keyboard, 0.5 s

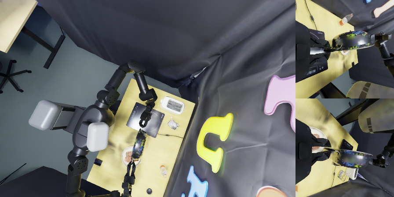R -136 1176 -386, 8 59 80, 99 -11 -2, 12. L -54 1183 -77, -33 60 -73, -88 9 47, 14. Camera 1446, 0 99 15, 100 0 0

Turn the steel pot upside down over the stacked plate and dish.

R> a31 f12 s35 k5 q7 l13 x12 L> a10 f11 s41 k3 e15 l14 x14
